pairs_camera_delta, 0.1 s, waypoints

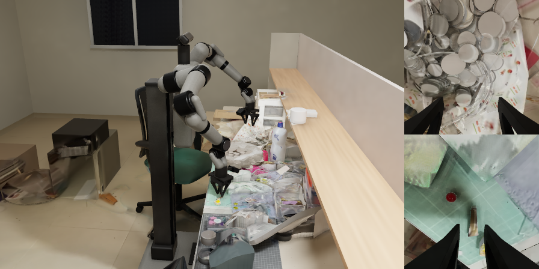R 83 267 1671, -1 94 34, 70 25 -66, 25. L 292 -71 2254, 1 94 35, -70 -24 67, 57. Base. Camera 856, 0 -94 -34

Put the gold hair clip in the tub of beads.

R: position x=-4 y=+8 z=+2 rotation rx=+0.0 ry=+0.3 rz=+0.7 grip=+1 | L: position x=+0 y=+0 z=+0 rotation rx=+0.6 ry=-0.3 rz=+0.5 grip=+1 | base forward=+0 left=+0 turn_left=+0.0
